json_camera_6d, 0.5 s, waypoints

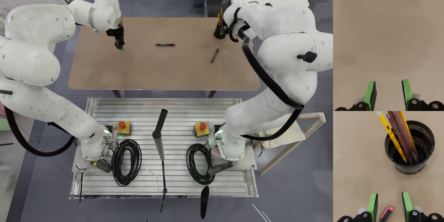R 365 -491 1095, -26 -15 96, 96 -12 24, 33. L -263 -385 1041, 0 35 94, 1 -94 35, 36. Camera 960, 0 -36 -93
{"right": {"position": [0.365, -0.491, 1.095], "rotation": [-0.078, -0.982, -0.173, 0.964, -0.119, 0.240], "gripper": 0.033}, "left": {"position": [-0.263, -0.385, 1.041], "rotation": [-1.000, -0.010, -0.001, 0.008, -0.935, 0.354], "gripper": 0.036}}

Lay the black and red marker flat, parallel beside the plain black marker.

{"right": {"position": [0.335, -0.423, 1.109], "rotation": [0.272, -0.939, 0.209, 0.961, 0.276, -0.009], "gripper": 0.034}, "left": {"position": [-0.263, -0.385, 1.041], "rotation": [-1.000, -0.010, -0.002, 0.009, -0.935, 0.355], "gripper": 0.036}}
